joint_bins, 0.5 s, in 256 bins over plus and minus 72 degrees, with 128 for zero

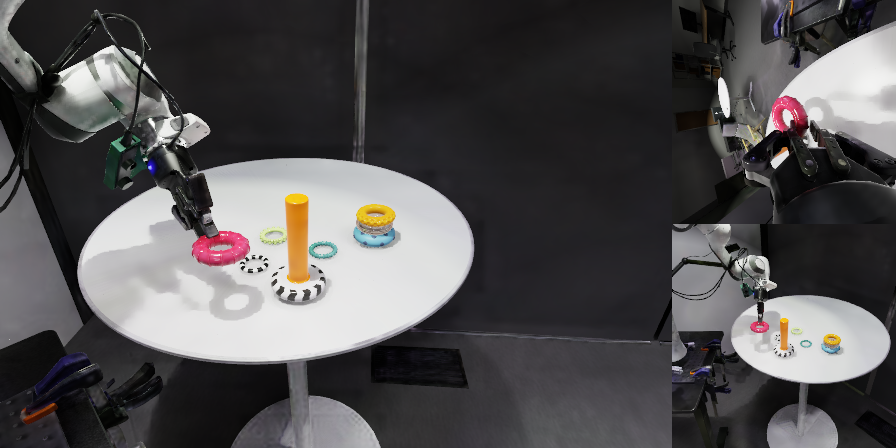R joints 27 15 5 -126 -40 107 55, 441 103 128, -1 -72 -69, -5 69 -72, 28. Camera 184 -486 482, 61 63 -48, 72 -69 0

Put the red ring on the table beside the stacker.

128 143 127 130 123 137 138 0
